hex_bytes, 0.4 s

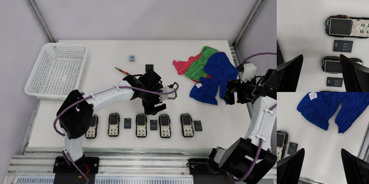R 408 775 437, -19 72 67, 97 2 26, 70. L 65 870 430, 54 84 5, 8 1 -100, 70. Camera 964, -1 86 50, 100 1 0

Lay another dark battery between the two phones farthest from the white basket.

8008008008008008002B877D2468698C87F468D2BB
